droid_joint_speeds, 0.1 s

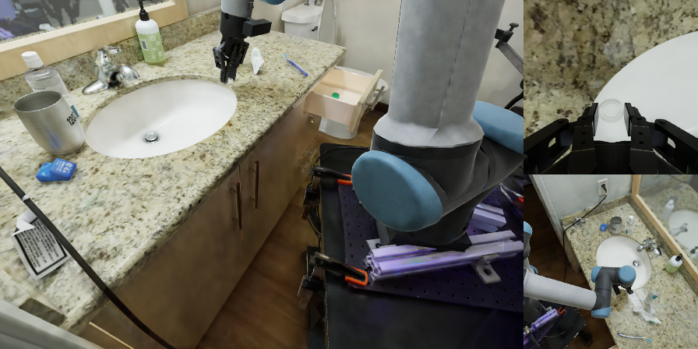R joints -233 -71 109 -131 -80 151, 475 -343 46, 17 7 -98, 39 91 13, 29. Camera 297 349 372, 7 -69 -72, -99 -13 4

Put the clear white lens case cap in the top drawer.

[-0.69, -0.66, 0.38, 0.32, 0.02, -0.71, 0.83]
